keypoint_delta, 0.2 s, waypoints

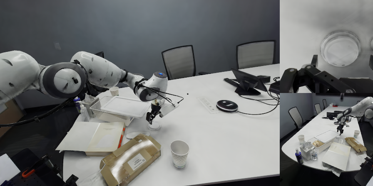R 33 595 710, -12 98 15, -78 0 -62, 88. Camera 653, -6 47 88, 99 12 0

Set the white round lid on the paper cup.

R497507503500501500501501500
